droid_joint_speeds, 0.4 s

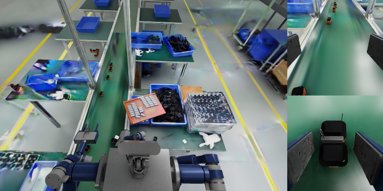R joints -83 122 63 -59 5 50 -48, 332 228 25, 18 64 -75, 96 -29 -1, 50. L joints -45 -89 107 -146 32 34 -22, 393 407 191, 94 2 -35, 3 -100 0, 86. Camera -118 -2 1261, 62 -2 -78, 1 -100 3

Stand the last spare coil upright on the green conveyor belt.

[-0.02, 0.00, -0.03, -0.13, -0.02, 0.11, 0.04, 0.41, 0.00, 0.00, 0.00, 0.00, 0.00, 0.00, 0.00, 0.00]
